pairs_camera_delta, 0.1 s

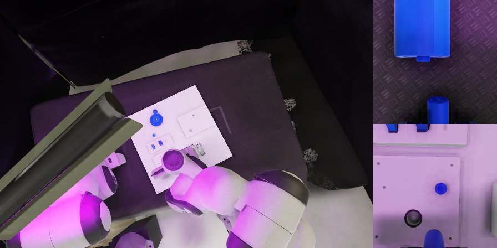R -46 176 1155, -2 21 98, 89 -45 11, 15. L -359 203 1226, 0 22 98, 90 -43 9, 24. Camera 1257, 0 -21 -98

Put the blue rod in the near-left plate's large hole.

R: position x=-10 y=+10 z=+8 rotation rx=+0.1 ry=+1.1 rz=+1.0 grip=-15 | L: position x=+0 y=+0 z=+0 grip=+1
